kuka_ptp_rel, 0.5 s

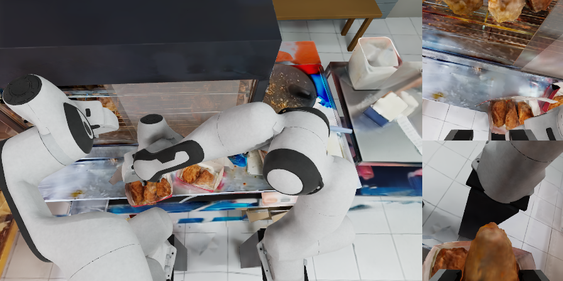R joints 9 20 51 -126 13 134 -107, 228 238 190, -40 16 -90, -31 91 29, 39. L joints 31 -56 -5 -148 -8 103 62, 276 368 462, 19 4 -98, 22 -97 1, 24. Camera -82 33 1100, 46 -2 -89, -4 -100 1

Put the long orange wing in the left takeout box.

R: PTP_REL {A1 7.96, A2 4.91, A3 -5.94, A4 1.64, A5 -10.81, A6 4.50, A7 9.05}
R: GRIP(36.2)
L: GRIP(24.6)
